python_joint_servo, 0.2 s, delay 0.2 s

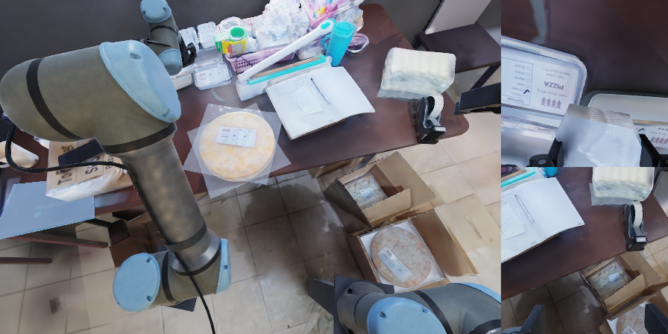R joints -72 -53 -112 -79 83 16, 368 -339 427, 47 -1 -88, -1 -100 0, 87. L joints -70 -125 -85 -38 94 164, 766 432 115, 30 18 -94, -59 80 -4, 64. Camera 80 -10 760, 39 14 -91, 15 -98 -8
right.servo_j([-1.258, -0.931, -1.951, -1.379, 1.441, 0.287])
right.gripper.move(0.087)
left.servo_j([-1.225, -2.188, -1.487, -0.661, 1.632, 2.858])
left.gripper.move(0.064)

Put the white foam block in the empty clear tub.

right.gripper.move(0.088)
left.servo_j([-1.283, -2.379, -1.124, -0.820, 1.656, 2.798])
left.gripper.move(0.047)
